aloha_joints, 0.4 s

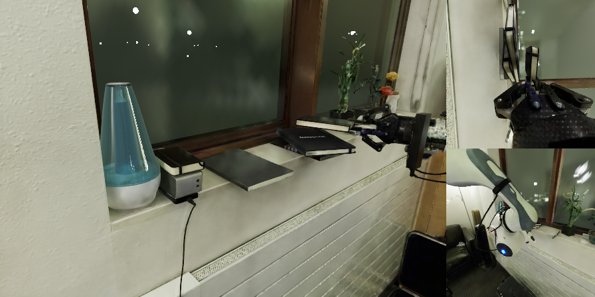R joints -42 20 21 -125 132 121 -65, 701 -135 80, 96 29 -1, 2 -3 100, 19. Camera 317 683 278, 72 -62 -31, -65 -76 0
[-0.731, 0.349, 0.358, -2.179, 2.311, 2.116, -1.139, 0.21]

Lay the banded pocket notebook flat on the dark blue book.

[-0.723, 0.415, 0.352, -2.129, 2.288, 2.108, -1.188, 0.00]
